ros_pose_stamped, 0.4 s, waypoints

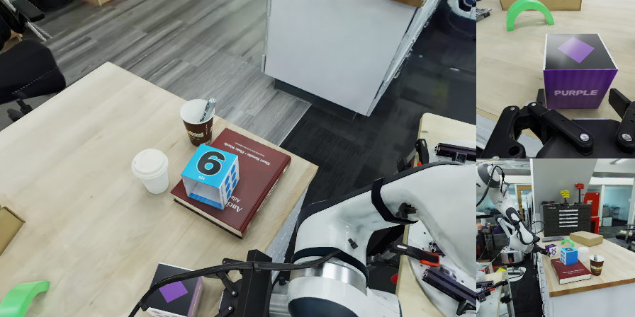R 506 415 34, 87 18 -45, 20 -98 0, 88. Camera 375 510 659, 24 -55 -80, -91 -40 0
pose: {position: {x: 0.5056, y: 0.4151, z: 0.0340}, orientation: {x: -0.848, y: -0.084, z: -0.521, w: 0.053}}
gripper: {position: 0.0882}

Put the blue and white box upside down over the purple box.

pose: {position: {x: 0.5282, y: 0.4212, z: 0.0141}, orientation: {x: -0.851, y: -0.088, z: -0.515, w: 0.050}}
